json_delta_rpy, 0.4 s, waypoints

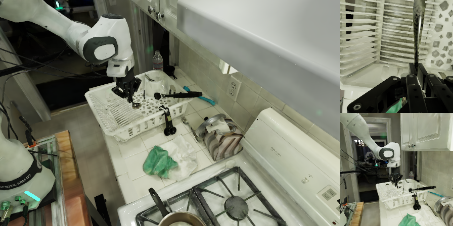R 437 128 177, 1 1 -100, 98 22 1, 6. Camera 291 -523 712, 34 64 -69, 88 -47 0

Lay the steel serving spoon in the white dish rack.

{"arm": {"position": {"x": 24.1, "y": 50.6, "z": -21.5}, "rotation": {"roll": -0.1, "pitch": 1.0, "yaw": -2.8}, "grip": 0.00}}
